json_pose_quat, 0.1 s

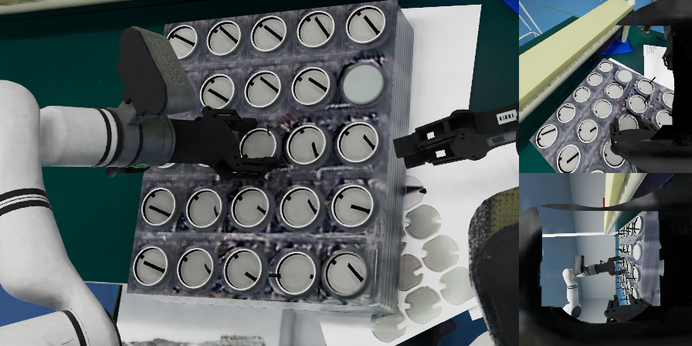R 302 118 136, 8 100 0, 0 0 -100, 30. L 393 295 93, 11 -43 -89, -97 -24 0, 51. Camera 3 16 902, 38 30 -87, -21 -89 -40
{"right": {"position": [0.302, 0.118, 0.136], "rotation": [0.705, -0.708, 0.028, -0.030], "gripper": 0.030}, "left": {"position": [0.393, 0.295, 0.093], "rotation": [0.141, 0.766, -0.600, 0.182], "gripper": 0.051}}

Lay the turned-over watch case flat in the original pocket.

{"right": {"rotation": [0.705, -0.708, 0.028, -0.031], "gripper": 0.031}, "left": {"position": [0.393, 0.295, 0.101], "rotation": [0.141, 0.766, -0.600, 0.181], "gripper": 0.062}}
